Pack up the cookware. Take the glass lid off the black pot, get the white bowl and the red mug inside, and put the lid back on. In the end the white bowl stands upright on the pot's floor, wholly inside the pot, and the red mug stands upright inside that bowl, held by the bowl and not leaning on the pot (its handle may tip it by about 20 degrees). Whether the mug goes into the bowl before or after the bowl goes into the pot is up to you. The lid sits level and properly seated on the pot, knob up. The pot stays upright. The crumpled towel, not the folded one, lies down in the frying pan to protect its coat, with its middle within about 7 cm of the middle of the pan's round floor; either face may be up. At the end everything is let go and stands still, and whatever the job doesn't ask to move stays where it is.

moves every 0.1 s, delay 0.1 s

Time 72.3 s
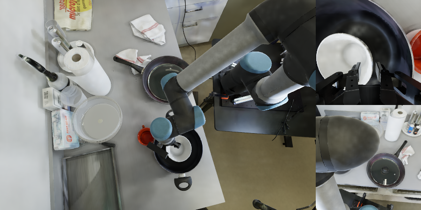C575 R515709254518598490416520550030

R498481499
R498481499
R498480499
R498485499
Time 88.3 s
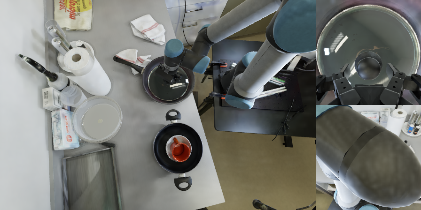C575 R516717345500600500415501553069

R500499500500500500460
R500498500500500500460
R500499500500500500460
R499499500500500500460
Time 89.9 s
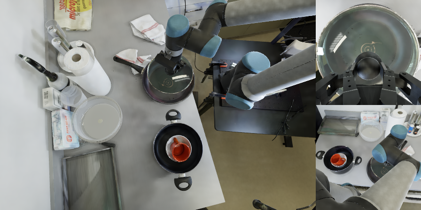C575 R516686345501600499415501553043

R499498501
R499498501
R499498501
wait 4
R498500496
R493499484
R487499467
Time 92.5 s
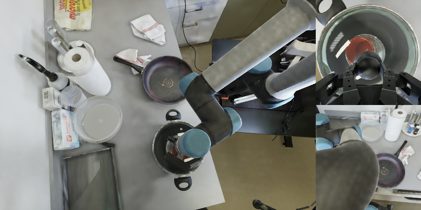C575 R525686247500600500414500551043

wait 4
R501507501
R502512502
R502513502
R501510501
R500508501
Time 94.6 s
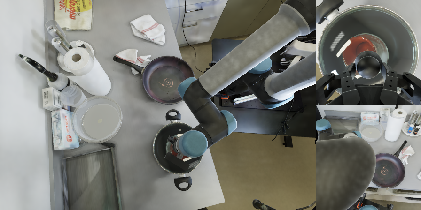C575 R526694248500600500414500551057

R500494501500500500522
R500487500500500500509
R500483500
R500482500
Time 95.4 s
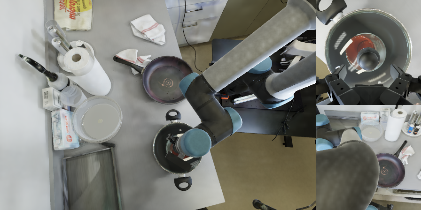C575 R526685248500600500414500551085

R499495500
R499498499
R499498499
R499498499
R499498499
hold
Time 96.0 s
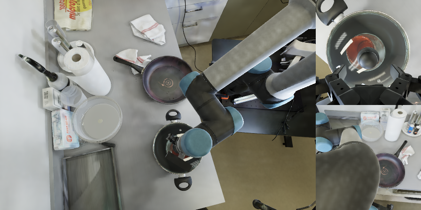C575 R526685248500600500414500551085

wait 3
R497500502
R487501508
R472502517499499499500
R457504528499498498500
R445507539498497498500
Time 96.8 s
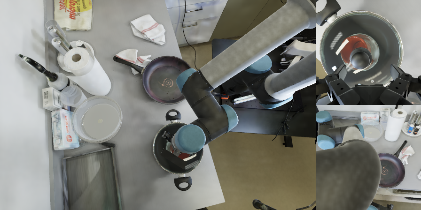C575 R517685253501600499413501550085

R436509551498497498500
R429510564496497498500
R426511578496497499500
R427513591495496499500
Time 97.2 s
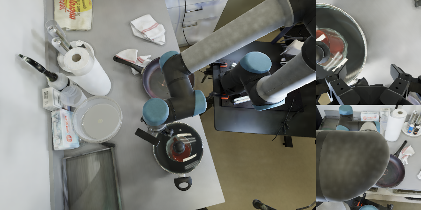C575 R492687275503600495412505546085

R431515602495496500500
R437516612495496501500
R446516620495497502500
R457516624495497502500
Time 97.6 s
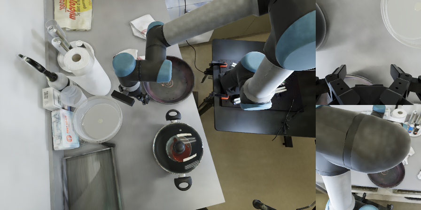C575 R469692314502599489409506542085

R468517626495497503500
R479517625496497504500
R489517618496497504500
R498516608497497504500
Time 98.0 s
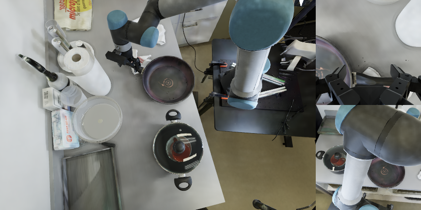C575 R459697360498599483408504538085

R504515594497497504500
R508512577498498504500
R508510557499499503500
R506507535
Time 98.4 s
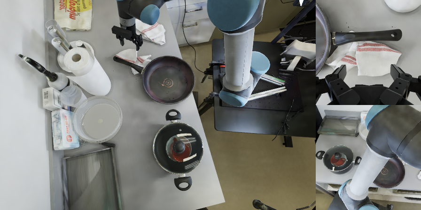C575 R461700389493598481406500535085

R503505515
R501503504
R501504501
R501504501
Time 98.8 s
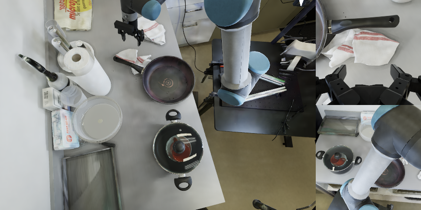C575 R462701393493598481406500535085

R501503500
R501502500
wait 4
R498520496
R494556488
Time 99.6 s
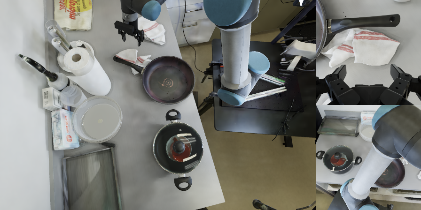C575 R462703393493598481406500535085

R494571483499499500500
R497547488
R500514495
hold
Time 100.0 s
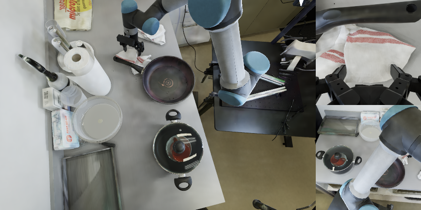C575 R460721389493598480406500534085

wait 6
R499500499
R499502499
R499503499
R500504500
R500504499
R500505499
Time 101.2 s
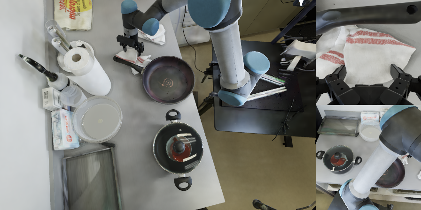C575 R460721389493598480406500534085

R500505499
R500505500
R500505500
R500505499
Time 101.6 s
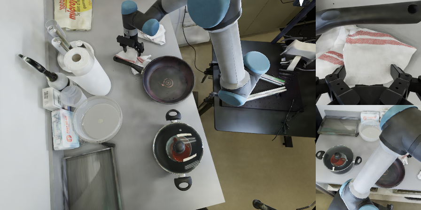C575 R460722389493598480406500534085

R500505499
R500505499
R500506499
R500505499500500499460
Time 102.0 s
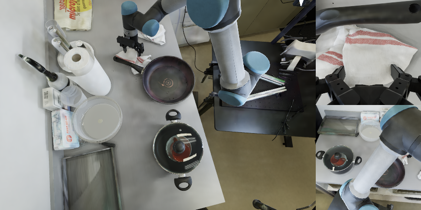C575 R460722388493598480406500534085

R501504500500500499460
R501503500500500500460
R500502500500500500460
R500502500500500500460
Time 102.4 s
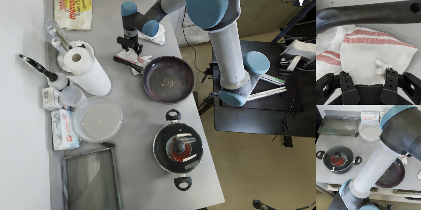C575 R460723388493598480406500534048

R501502501500500499460
R501501501500500500460
R501501500500500500460
hold
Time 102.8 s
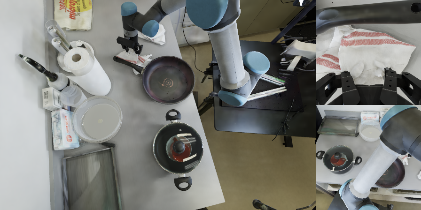C575 R460723388493598480406500534048

hold
hold
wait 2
R503494508
R508483521
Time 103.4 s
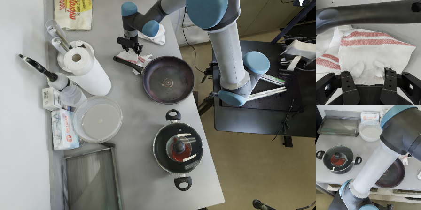C575 R460723389493598480406500534048

R510477527
R505483518
R500491507
R497495502
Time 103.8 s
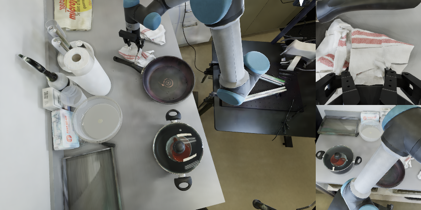C575 R463718395494598480406501534048

R497495502
R497496502
R497496501
R498497501
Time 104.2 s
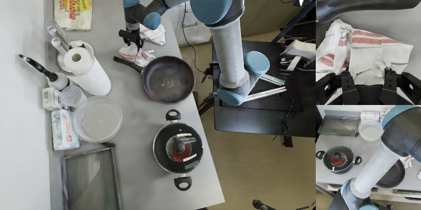C575 R463718395494598480406501534048

R498497501
R499498501
hold
hold
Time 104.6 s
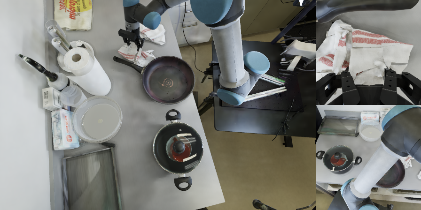C575 R463717395493598480406500534048

R499489502
R498462506
R498428511
R501405511
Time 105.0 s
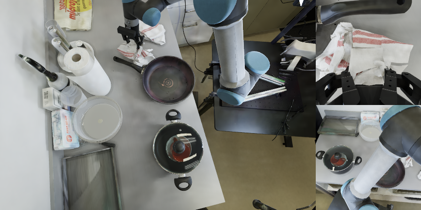C575 R462706397493598480406500534048

R506406508
R507432503
R505467502
R501492501
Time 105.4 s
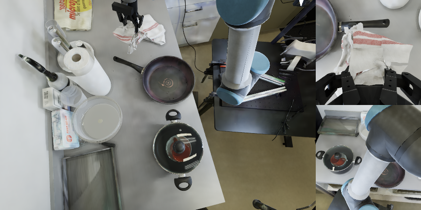C575 R464679399493598480406500534048

hold
hold
hold
hold
